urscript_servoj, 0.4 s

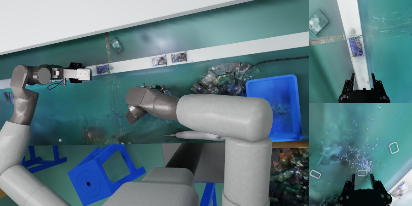R joints 93 7 -121 -90 34 39 48, 342 20 32, 0 0 -100, 85 53 0, 40. L joints -87 56 105 -71 -5 4 -72, 477 393 65, 1 0 -100, -98 17 0, 46. Camera 384 -231 895, -8 33 -94, -11 -94 -32
servoj([1.6266, 0.1213, -2.1205, -1.5794, 0.5894, 0.6879, 0.8349]) # right
rq_move(109) # right
servoj([-1.5097, 0.9751, 1.8385, -1.2473, -0.0819, 0.0724, -1.2504]) # left
rq_move(89) # left

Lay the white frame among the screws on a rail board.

servoj([1.5837, 0.1098, -2.1383, -1.5463, 0.5758, 0.6769, 0.8109]) # right
rq_move(112) # right
rq_move(88) # left
